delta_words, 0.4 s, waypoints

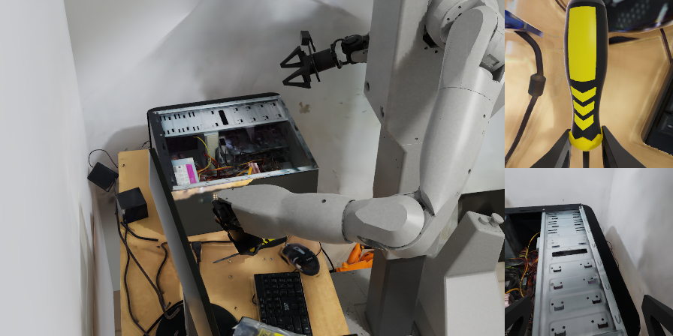R 97 1102 1856, -94 35 -4, -5 -1 100, 89. L -3 1319 1351, 24 93 29, 43 17 -89, 25. Camera 1378, 0 62 79, 100 0 0

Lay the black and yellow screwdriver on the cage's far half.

R right 0 tipaway 0 close 1 L up 19 away 1 tipaway 1 tipleft 2 close 25
